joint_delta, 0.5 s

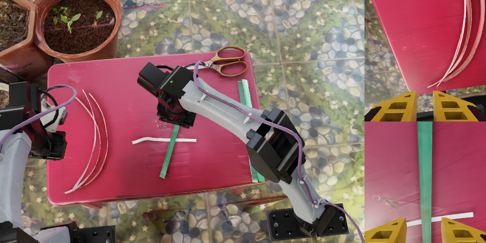R joints 47 130 110 -69 -1 68, 304 14 57, 1 2 -100, -36 -93 -2, 28. L joints 4 80 64 -74 0 15, 227 324 132, 0 0 -100, -19 -98 0, 11. Camera 0 27 1013, 30 -3 -95, -9 -100 0

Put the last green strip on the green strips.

R503511515479505504501 L500500500500500500499
